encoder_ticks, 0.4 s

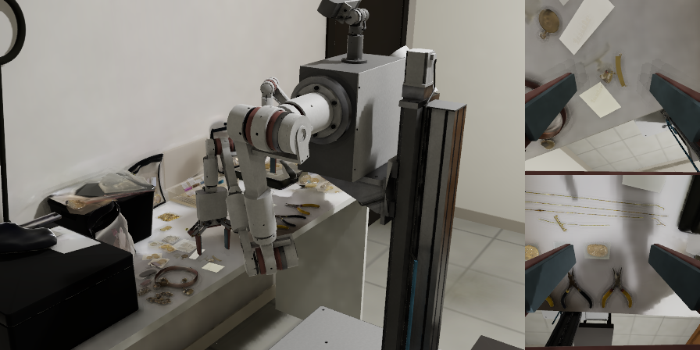R joints 138 -82 -106 -91 23 134 17, 453 -253 100, 1 0 -100, 7 -100 0, 76. L joints -90 -104 134 -124 13 135 -8, 323 197 29, -1 1 -100, -47 -88 0, 78. Camera -754 1447 865, 55 -76 -34, -81 -58 0
3621,1110,847,1011,2314,3578,2247,76,1021,866,3578,635,2200,3579,1957,78

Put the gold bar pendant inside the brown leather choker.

3620,1109,843,1015,2312,3580,2246,78,1022,867,3576,637,2199,3575,1958,47
